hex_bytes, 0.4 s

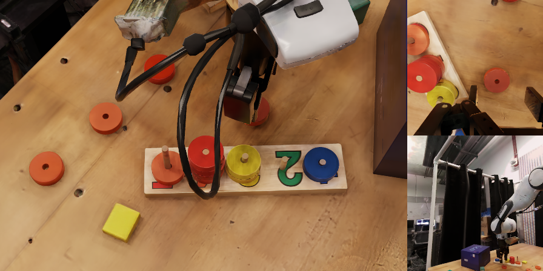R 55 532 324, 1 100 0, 39 0 92, 56. Camera 581, 0 89 45, 100 0 0

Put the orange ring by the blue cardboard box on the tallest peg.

8057F98E680080080051B
